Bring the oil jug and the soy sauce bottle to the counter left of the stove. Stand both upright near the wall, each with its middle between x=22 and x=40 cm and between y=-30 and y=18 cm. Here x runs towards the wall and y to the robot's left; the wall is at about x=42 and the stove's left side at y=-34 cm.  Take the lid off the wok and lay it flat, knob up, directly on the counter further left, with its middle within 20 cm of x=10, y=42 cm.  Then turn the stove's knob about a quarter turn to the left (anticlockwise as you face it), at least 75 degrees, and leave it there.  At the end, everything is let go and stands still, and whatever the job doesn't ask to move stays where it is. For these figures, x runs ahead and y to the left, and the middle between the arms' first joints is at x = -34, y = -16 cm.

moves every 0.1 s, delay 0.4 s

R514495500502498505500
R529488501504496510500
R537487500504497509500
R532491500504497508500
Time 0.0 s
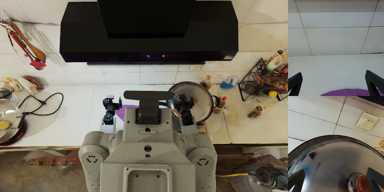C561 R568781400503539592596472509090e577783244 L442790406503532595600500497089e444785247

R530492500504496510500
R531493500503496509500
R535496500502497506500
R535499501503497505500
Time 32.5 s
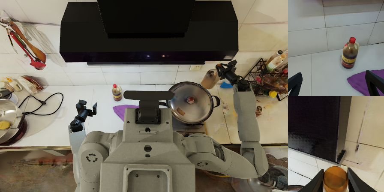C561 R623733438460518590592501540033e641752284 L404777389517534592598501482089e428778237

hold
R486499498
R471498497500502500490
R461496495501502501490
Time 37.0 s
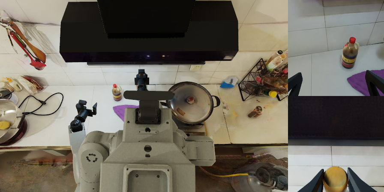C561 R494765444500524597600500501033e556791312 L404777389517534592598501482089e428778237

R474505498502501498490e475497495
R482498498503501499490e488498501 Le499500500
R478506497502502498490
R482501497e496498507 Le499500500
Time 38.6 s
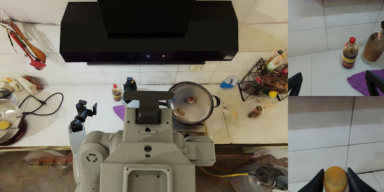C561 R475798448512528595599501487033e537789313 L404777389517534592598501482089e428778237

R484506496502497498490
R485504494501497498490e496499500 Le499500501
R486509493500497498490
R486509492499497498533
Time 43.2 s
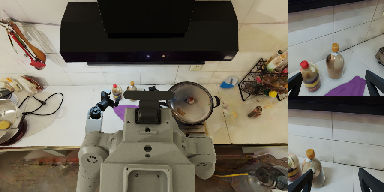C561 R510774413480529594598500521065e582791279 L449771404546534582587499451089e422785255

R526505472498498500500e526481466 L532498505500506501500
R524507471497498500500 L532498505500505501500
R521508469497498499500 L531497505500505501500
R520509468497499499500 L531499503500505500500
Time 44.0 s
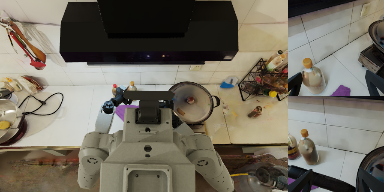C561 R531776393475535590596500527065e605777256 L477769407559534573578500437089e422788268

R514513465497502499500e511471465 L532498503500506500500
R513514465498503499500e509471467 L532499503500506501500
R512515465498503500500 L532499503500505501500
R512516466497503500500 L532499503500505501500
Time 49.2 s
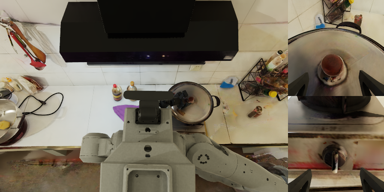C561 R586838335501546589600500499070e646731249 L581786399586539533535500406070e460792306

L508505508500499500493
L505505505500500500460
L503500501500500500460e498499506
L500499500500500500460
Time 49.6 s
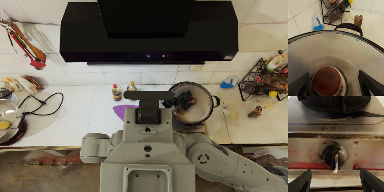C561 R586838335501546589600500499070e646731249 L588789400587538532535500406068e464791310

L500499499500501500460
L500498499500501500460
L500498500500500500460
L500489500
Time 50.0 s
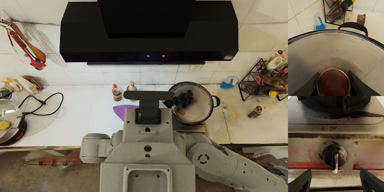C561 R586838335501546589600500499070e646731249 L590791402586539534537500407040e465791312

L500481499
L499463500
L500449502
L495434504503501497490e497495522
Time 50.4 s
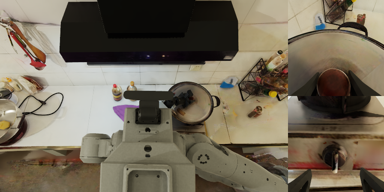C561 R586838335501546589600500499070e646731249 L590791402586540533536500407040e464791313

L489428506503500496490e494494526
L490450506503500497490
L495478505503499498490
L500497501
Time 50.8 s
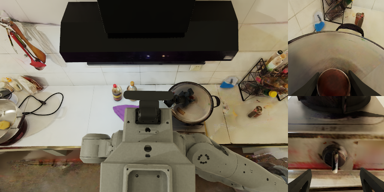C561 R586838335501546589600500499070e646731249 L588782401584543532536498407040e464790315

hold
L501496499
L501493500
L500492502
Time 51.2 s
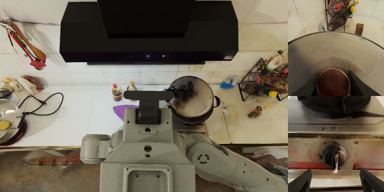C561 R586838335501546589600500499070e646731249 L585767404585540534537500407040e463789321

L500494502
L501496501
L501498500
hold
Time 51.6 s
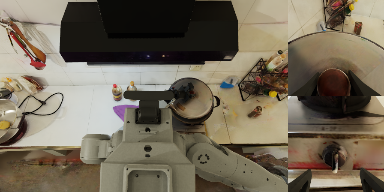C561 R586838335501546589600500499070e646731249 L585768402585541532536500407040e463789320

hold
L486497501500497500490
L471496503500493500490
L461498504500491500490
L460505503499491501490
Re503499507 L461510500498492502490
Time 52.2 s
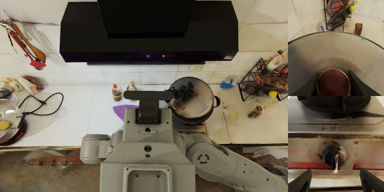C561 R586838335501546589600500499070e646731249 L585767403586540533536500407040e462789320

Re504499508 L461508500499492502490e478506481
R501499502 L462504499500492501490e478505481
R502499502 L461505499499492501490
L461507499499492501490
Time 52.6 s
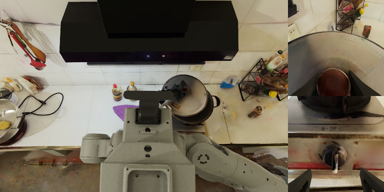C561 R586838335502546589600500498070e646731249 L571764405582539543547500412040e457791314

R500501498 L462508498499492501490
L462507497499492501490
L462506498499492501490
L462506498499492501490
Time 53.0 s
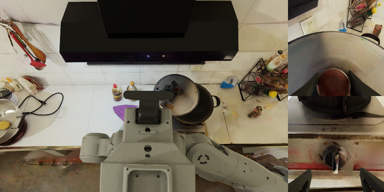C561 R586838336501546589600500499070e647731251 L557764406576539553557500418040e450793307

L462506498499492501490
L463506497499492501490
L463506496499492501490
Re502500505 L462506496499492501490
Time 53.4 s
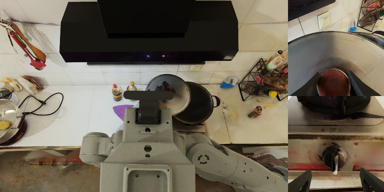C561 R586838336501546589600500499070e647731251 L542764407569539561566500425040e445794298

Re502500505 L463506496499492501490e483498480
R500499502 L463506496499493501490e483498480
L463505496499493501490
L462505497499492501490
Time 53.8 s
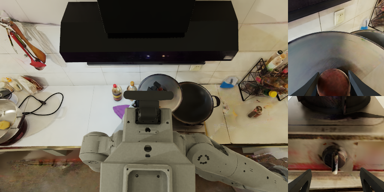C561 R586838335502546589600500498070e647731251 L527764408562539569575500433040e441794290

L464505496500492501490
L465505494500493501490
L464505495499493501490
L462505495499493501490
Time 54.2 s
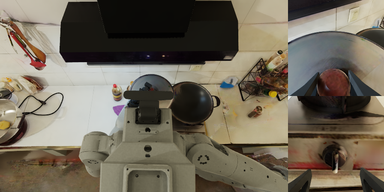C561 R586838335501546589600500499070e647731252 L509764408551539576583500444040e436793281

L463504495499492501490
L464504494499492501490e486495481
L465505494499493501490e485494482
L464504494500494501490
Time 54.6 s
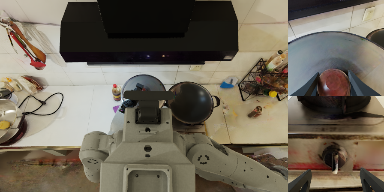C561 R586838336501546589600500499070e647731252 L497764407545539581588499452040e434792274

L462504495500492502490
L464504494499492501490
L466504494499493500490
L465503495499493500490e491494485
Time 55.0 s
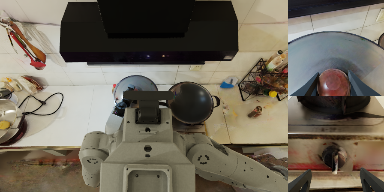C561 R586838336502546589600500499070e647731252 L483764406536539585592499462040e431790268

L464504495499493501490e490494485
L465505495500493501490
L464506495500493502490
L465510495499493501490
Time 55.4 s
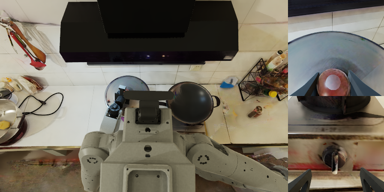C561 R586838336502546589600500499070e647731252 L465765405524539589597499474040e429788261

L465512496499493500490
L466514496499493500490e490493486
L466519496498493501490e487492486
L467521496498494502490
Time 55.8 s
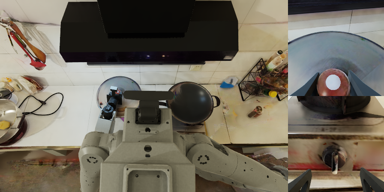C561 R586838336502546589600500499070e647731252 L452766405516539591599500483040e428787256

L466521497499494502490
L467523497499494501490
L469526497499495501490
L470527497499495501490
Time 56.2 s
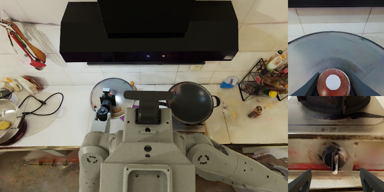C561 R586838336502546589600500499070e647731252 L437770404506539592600499494040e426785251

L472529497498495500490
L472529497499495500490e495495492
L473529497499496501490e494496493
L472531496498496501490
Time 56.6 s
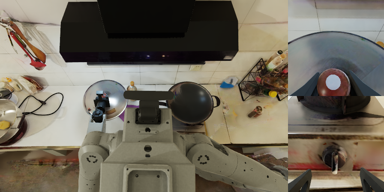C561 R586838336502546589600500499070e647731252 L426777404498539592600500502040e426783248

L470530497498495502490
L471528498499495502490
L473528498499495501490
L471529497499495501490
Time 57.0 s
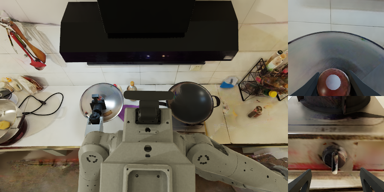C561 R586838336502546589600500499070e647731252 L416787403493539592600498508040e426782246

L471529498499496501490
R500503502500501500500 L472528499499496501490
R500506505 L472528499499496501490
R500507507 L473526499500496501490
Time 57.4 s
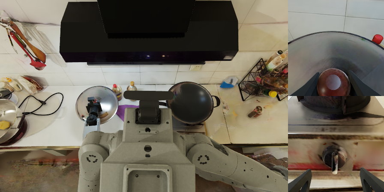C561 R586838336502546589600500499070e647731252 L405797402486539591599499516040e426782245

R499508507 L474529499500496501490
R499509507 L475531499499496501490
R499509506 L477531500499497500490
R499508506 L480532500499497501490
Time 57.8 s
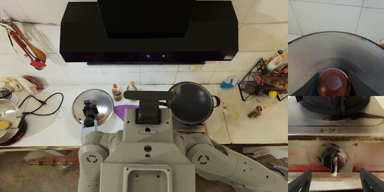C561 R586839337502546589600500498070e647732252 L394808402480539590598500522040e426783247

R499508506 L481534500
R499508506 L484535500499498501490
R499507505 L488537500
R499506505 L492537500
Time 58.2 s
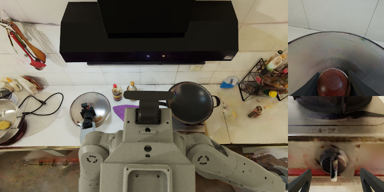C561 R586841340502545589600500498070e645735252 L385820401475540588596499527040e427784249

R499506504500500501500 L494537501
R499506504 L494533500
R499505505 L494529500
R499505506 L495523501
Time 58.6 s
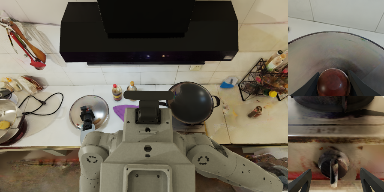C561 R586843342502545589600500498070e644737252 L380833401473540588595499530040e427785253

R499504507e494507495 L496520501
R500505506499500500496e494507495 L496515501
R500505504 L497513501
R500505500 L498508500500501501537
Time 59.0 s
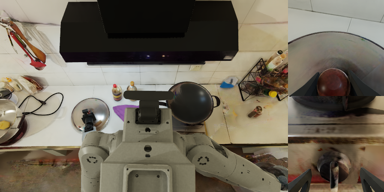C561 R586845345502545589600500498070e643740252 L379847401473540587595499530040e428787257

R500503500 L499505499499501500537
R499502499 L499505498498501500533
R499502499 L498508495497501500513
R499502499 L498509494497501500500
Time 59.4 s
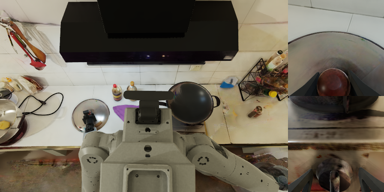C561 R586846347502545589600501497066e641741251 L379851402472539588595500530041e428788259

R499501499 L498509494497500500500
L498506496
L499505497
L499489495
